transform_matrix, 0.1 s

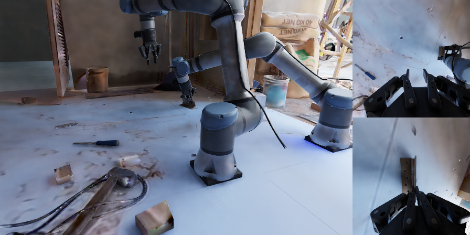R 722 59 43, 14 -39 -91, 31 -86 41, 4. L 629 351 327, 3 -9 -99, 34 -93 10, 42. Camera -551 666 447, 87 -34 -35, -36 -93 0
right matrix: 0.939 0.313 0.142 0.722 0.344 -0.855 -0.388 0.059 0.000 0.413 -0.911 0.043; gripper: 0.004
left matrix: 0.938 0.344 0.034 0.629 0.346 -0.933 -0.095 0.351 -0.001 0.101 -0.995 0.327; gripper: 0.042

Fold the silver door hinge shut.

right matrix: 0.939 0.301 0.165 0.721 0.344 -0.824 -0.451 0.061 0.000 0.480 -0.877 0.042; gripper: 0.000
